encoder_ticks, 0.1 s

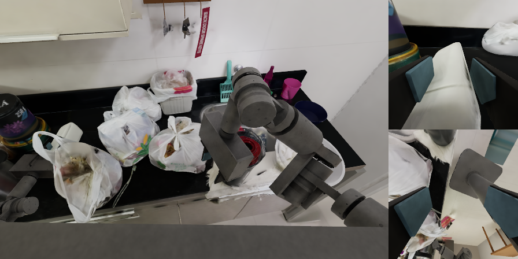R joints 159 -113 36 82 62 -121 -26, 325 -59 481, -6 12 -99, -91 -42 0, 69. L joints -79 -72 92 -81 -31 -9 12, 517 585 292, 98 5 -21, 5 -100 -1, 50. Torso joints 146. Base. Camera 70 -1 954, 64 -1 -77, 1 -100 1
3853,766,2460,2985,2754,673,1756,69,1154,1226,3093,1122,1700,1951,2190,50,146,0,0,2048

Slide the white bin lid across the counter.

3853,766,2460,2985,2754,673,1756,68,1206,1199,3057,1067,1716,1960,2201,48,146,0,0,2048
